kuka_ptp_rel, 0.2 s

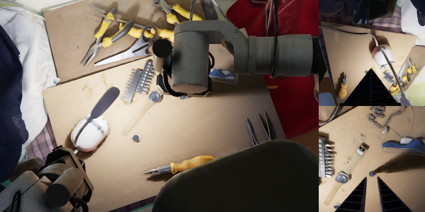R joints -58 -35 68 -91 -60 79 1, 314 -91 26, 0 0 -100, -41 -91 0, 24. L joints -14 63 -37 -146 39 85 -77, 232 185 121, 23 -9 -97, 96 16 22, 0. Camera 160 29 1033, 14 -5 -99, -35 -94 0

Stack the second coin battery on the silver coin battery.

R: PTP_REL {A1 0.25, A2 0.44, A3 0.26, A4 0.91, A5 0.27, A6 -0.57, A7 -0.42}
R: GRIP(23.6)
